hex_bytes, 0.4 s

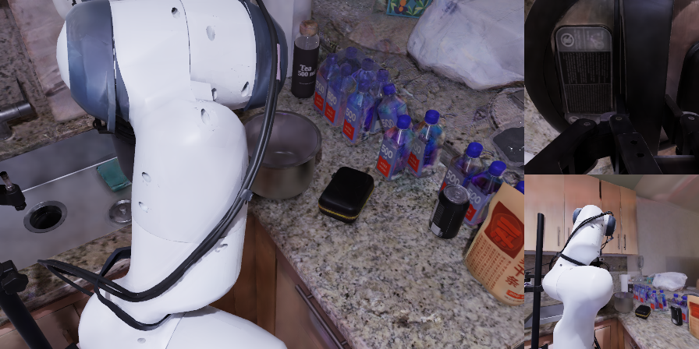R -241 611 916, 1 98 20, -100 1 1, 31. Camera 921, 0 72 69, 100 0 0

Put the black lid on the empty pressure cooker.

81E7FF87F800800800FFC
